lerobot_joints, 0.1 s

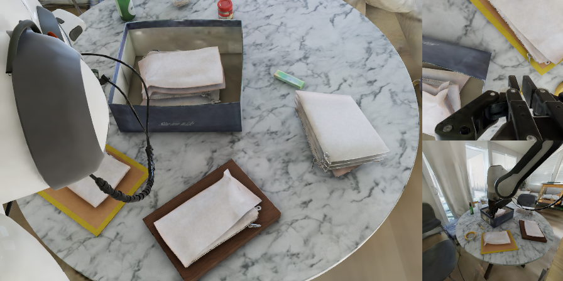R joints -7 12 26 -126 -17 143 18, 556 179 164, 14 -3 -99, -21 98 -6, 14. Camera -10 -192 869, 55 10 -83, 5 -99 -9
{"j1.pos": -7.1, "j2.pos": 11.7, "j3.pos": 26.1, "j4.pos": -125.8, "j5.pos": -16.6, "j6.pos": 143.5, "j7.pos": 18.0, "grip.pos": 15}

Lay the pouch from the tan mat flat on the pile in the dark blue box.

{"j1.pos": -4.3, "j2.pos": 20.9, "j3.pos": 26.4, "j4.pos": -117.4, "j5.pos": -21.0, "j6.pos": 141.4, "j7.pos": 13.9, "grip.pos": 16}
